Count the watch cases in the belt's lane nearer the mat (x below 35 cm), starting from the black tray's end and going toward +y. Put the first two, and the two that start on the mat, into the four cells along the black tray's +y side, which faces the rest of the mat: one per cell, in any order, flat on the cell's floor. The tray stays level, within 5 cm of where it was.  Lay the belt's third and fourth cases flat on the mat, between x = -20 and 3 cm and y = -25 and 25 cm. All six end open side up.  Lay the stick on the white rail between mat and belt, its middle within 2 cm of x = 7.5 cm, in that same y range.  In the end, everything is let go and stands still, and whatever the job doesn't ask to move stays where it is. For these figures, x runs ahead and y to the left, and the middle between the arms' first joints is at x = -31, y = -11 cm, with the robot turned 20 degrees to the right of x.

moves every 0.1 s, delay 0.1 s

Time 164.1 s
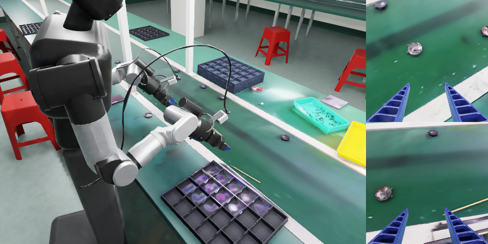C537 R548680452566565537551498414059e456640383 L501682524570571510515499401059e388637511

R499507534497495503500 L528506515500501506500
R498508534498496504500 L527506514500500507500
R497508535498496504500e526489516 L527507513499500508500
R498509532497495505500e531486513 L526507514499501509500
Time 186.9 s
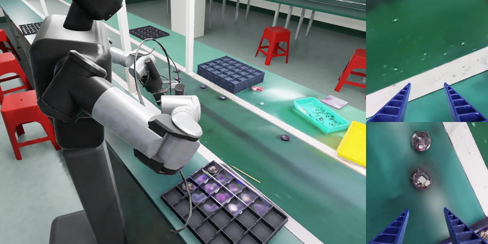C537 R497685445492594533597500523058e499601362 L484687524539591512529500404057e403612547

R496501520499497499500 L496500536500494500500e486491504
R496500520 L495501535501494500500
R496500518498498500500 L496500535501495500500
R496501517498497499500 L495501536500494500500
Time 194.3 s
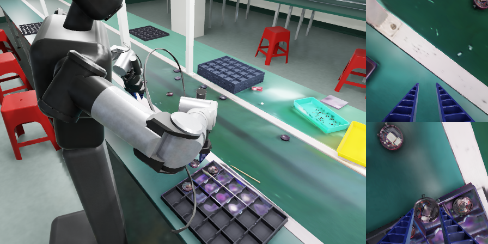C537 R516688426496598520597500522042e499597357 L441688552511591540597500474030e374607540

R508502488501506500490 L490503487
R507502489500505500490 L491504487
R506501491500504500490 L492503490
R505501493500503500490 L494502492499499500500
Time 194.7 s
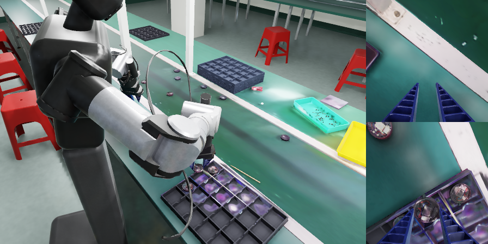C537 R518689422497598520599500516042e498597354 L438689548510591540597500476030e371608537

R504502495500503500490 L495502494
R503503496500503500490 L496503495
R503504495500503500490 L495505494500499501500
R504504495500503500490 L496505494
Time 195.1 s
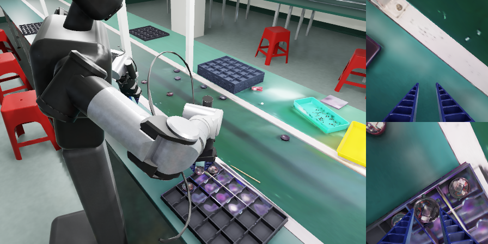C537 R519690420497598520599500513042e497597353 L437690546509591540597500477030e370609536

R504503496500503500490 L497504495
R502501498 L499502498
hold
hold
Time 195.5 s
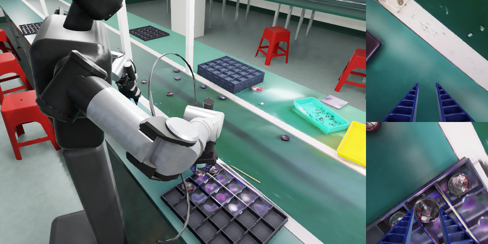C537 R520691419498598520599500510042e497597352 L436691545509591540597500477030e370610535

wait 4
R501505500
R501511499
R500514499
R499514499
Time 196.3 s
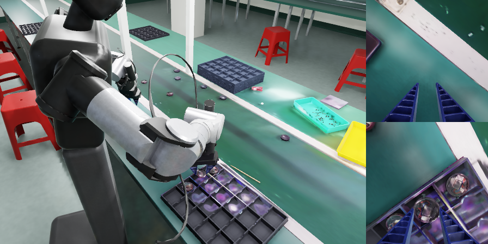C537 R521694419499598521600499510042e496598353 L436691545509591540597500477030e370610535

R499511499
R499510499
R499507499
R498505499
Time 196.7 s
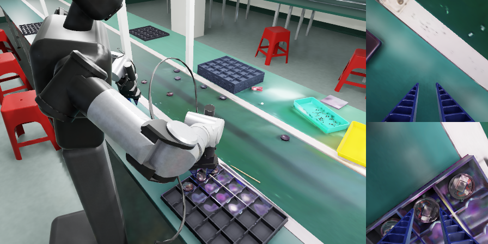C537 R521697419498598521600500510042e496600354 L436691545509591540597500477030e370610535

R499503499500500500514
R499502500500500500507
hold
hold
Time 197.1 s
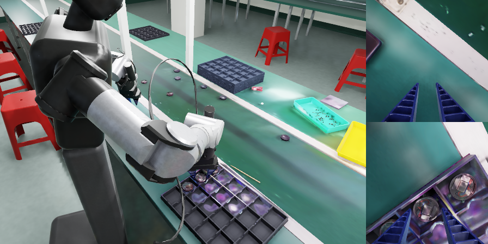C537 R521698419499598521600499510049e496601354 L436691545509591540597500477030e370610535

hold
hold
hold
R499495500 L504499504500499500528
R500490500 L509499508500499500528
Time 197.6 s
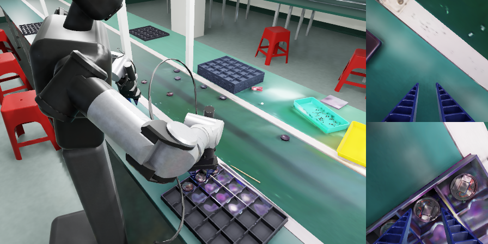C537 R520698419498598521600500510048e496600353 L436692545508591540598501478040e371610536

R499480502 L519497516500500499517
R499473504 L524496522
R494475513500498500510 L527494526
R488481519500496500510 L527495525
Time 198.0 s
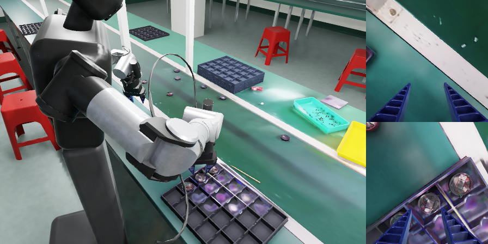C537 R519690420498598520600500510052e497597353 L444691552509592539598500478057e376611539

R484487525501495500506 L527495525
R483491524501494499500 L527495525
R482494524500494499500 L527495524
R481496523500494500500e502511516 L527496524
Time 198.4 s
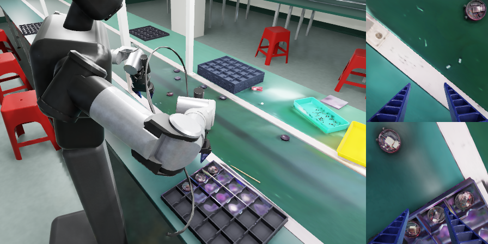C537 R512686430497598520599500517058e499598358 L454690561509592539598500478057e385612542

R483497523500494500500e501512516 L527496525
R484498523501495500500 L527496525
R484499521501495500500 L526496524e524505502
R485500520500494500500 L526496523e524505501
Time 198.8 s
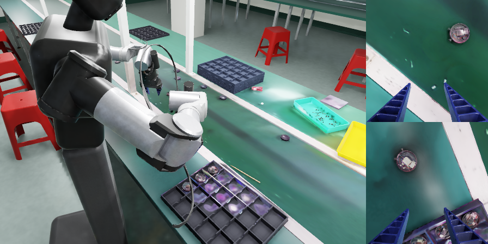C537 R505685439495598520597500524058e500602365 L464689571509591540597500477057e395613545

R485501520500493500500 L526498522
R486501520500493500500 L527498523
R486503518500492500500 L525499521
R488503516500492499500 L522499518
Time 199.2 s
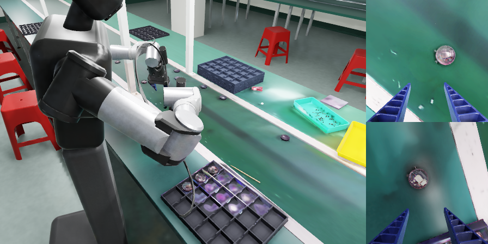C537 R498686447492598520594500534058e501605372 L474689580509591540598500478057e404614545

R491503512499493499500 L517500513
R493503510500493500500 L514500510
R495503508500493500500 L512501509
R495503507500495500500 L510501507
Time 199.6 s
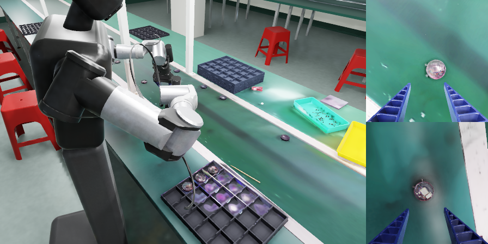C537 R495688451491598519590500544058e501606377 L479689585509591540598500478057e411614546

R496502506500496500500 L508500505
R498501504500496500500 L507499504
R499502504500496500500 L506501503
R498503503500496500500 L506502502
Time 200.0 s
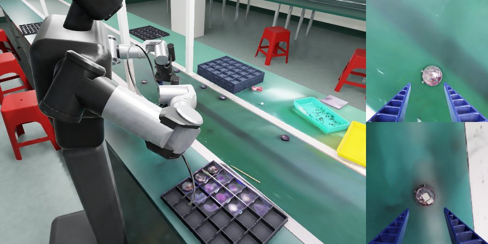C537 R493689453490598518587500549058e501606379 L481690587509591540598500478057e414614545

R497504503500497500500 L506503503
R498504503500497500500 L506502504
R499503503500497500500 L504501503
L503499501
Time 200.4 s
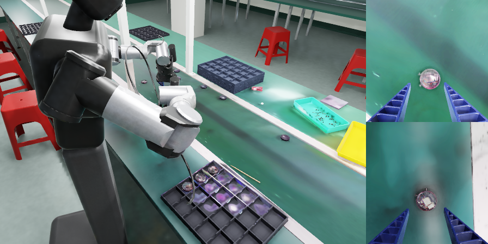C537 R492690454489598517585500553058e500607381 L483691588509591540598500478057e416614545

L503499500
L503499500
L502498500
L502498500
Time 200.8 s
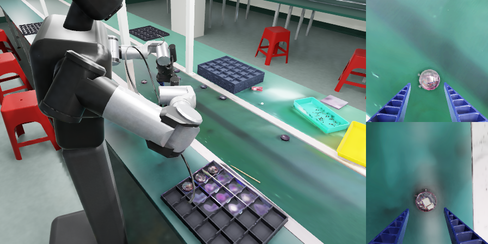C537 R492690454489598518585500553058e500607381 L483691588509591540598500478057e416614545

L502499500
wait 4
R500507500 L500503500497497500500
R500514500 L501506500494494501500
R500516499 L501508500493492501500
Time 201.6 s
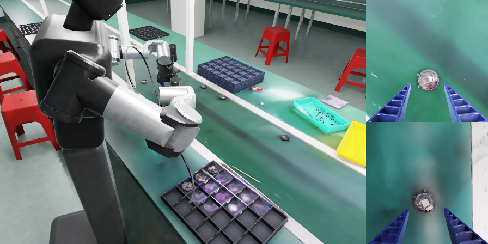C537 R493693454489598518585500553058e500608382 L483692588507593536598500482057e419614544

R499515499 L501508500493492501500
R499512499 L500513500496495501500
R499511499 L500517500
R500508499 L499516499
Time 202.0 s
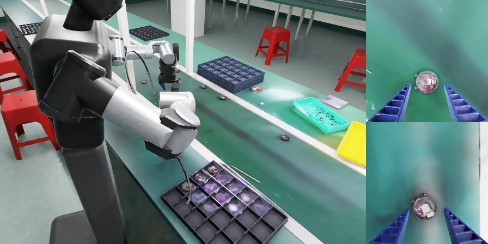C537 R493697454489598518585500553058e499610382 L484697588504595531599499489057e424614543

R500505499 L499511500
R500503499500500500471 L500505500500500500472
R499502499500500500471 L499502499500500500472
R499501499500500500483 L500500499500500500483
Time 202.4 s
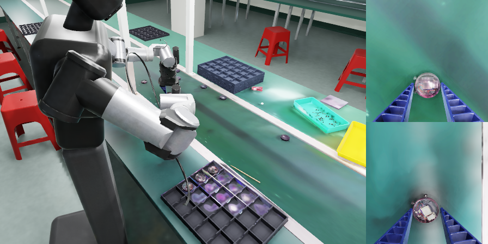C537 R493699454489598518585500553042e498610382 L484700588504595531599500489041e425615542

R499501499500500500488 L499501500500500500489
R499501499500500500488 L499501500500500500489
R499500500500500500488 L499501500500500500489
R499494500 L498494500
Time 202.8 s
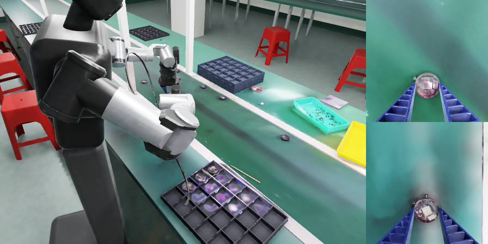C537 R493699454489598518585500553042e499610382 L484700588504595531599500489041e424615542

R500488499 L499486500
R501481490500501500490 L492480494
R503477483500502499490 L484479485
R503481475500503499490 L476485479
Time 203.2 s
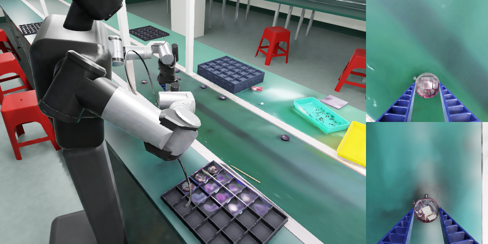C537 R492693450489598517585500552042e499608377 L480693585504595531599500489041e418615544

R501486472501504500490 L475488478500500500490
R501491469500505500490 L474492477
R500492470501505500490 L475493477
R501493470501505500490e490495466 L474495477500499500490
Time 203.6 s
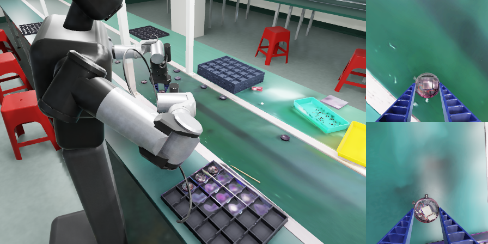C537 R493689437491598518589500546042e499604364 L470690575503595531599500490041e405615545

R501495468500505500490e489495467 L473496477
R501496469500504500490 L474496477
R502496469501504499490 L473497477
R502497470501505499490 L473497477
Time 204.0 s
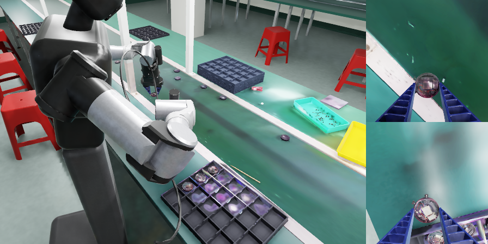C537 R493687424492598519592500540042e494600351 L459688565503595531600500491041e394615543

R501498470500505500490 L473498477500499500490
R501499472500506500490 L474499477
R502499472500507500490 L473500476
R502500472500508500490 L474502476499499500490e477492495
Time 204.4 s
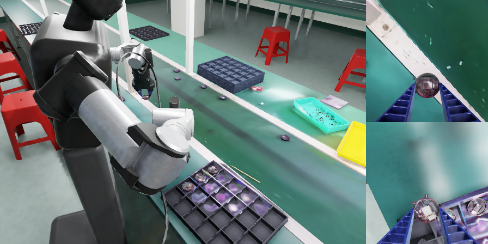C537 R494687411493598519595500532042e490595341 L448688556503595531600500492041e383613541

R502501476500507500490 L478502479e481491497
R501501482500505500490 L483501486
R502501486501506499490 L486502488
R502501488501507499490 L488502490500499500490
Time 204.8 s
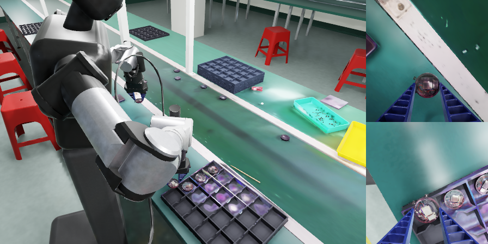C537 R494688403495598520597500523042e485590334 L441689550502595531600500493041e377611539

R501502489500506500490 L490503490
R502501492500504500490 L492503492
R502500494500503499490 L494502493e498495503
R502501496500503499490 L496502495e500494504
